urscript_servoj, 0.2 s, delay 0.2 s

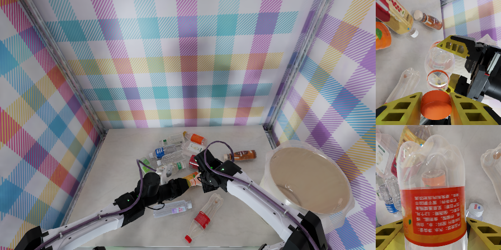R joints 38 86 75 -54 8 111, 298 -102 179, 42 16 -89, -87 -22 -45, 52. L joints -48 75 45 6 12 -65, 252 -23 211, 45 -80 -39, -11 -48 87, 28. Camera -63 -51 888, 70 2 -71, 0 -100 -3
servoj([0.6688, 1.4963, 1.3128, -0.9341, 0.1431, 1.9422]) # right
rq_move(111) # right
servoj([-0.8350, 1.3046, 0.7899, 0.1073, 0.2123, -1.1376]) # left
rq_move(177) # left

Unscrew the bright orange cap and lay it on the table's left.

servoj([0.4500, 1.2463, 1.3767, -1.0561, -0.0547, 1.5270]) # right
rq_move(224) # right
servoj([-0.6827, 1.0802, 0.8073, -0.2971, 0.1634, -0.7969]) # left
rq_move(255) # left
